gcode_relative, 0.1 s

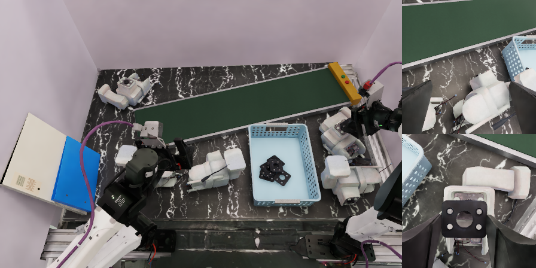R 365 -366 158, 62 47 -63, 60 -80 0, 53. L 223 195 231, 92 -27 -28, -18 -93 31, 92. Camera -182 65 968, 52 7 -85, 5 -100 -5

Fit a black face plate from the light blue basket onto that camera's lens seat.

T1 G91 G1 X0.9 Y0.8 Z-1.6 A0.0 B0.0 C0.0 S42.3
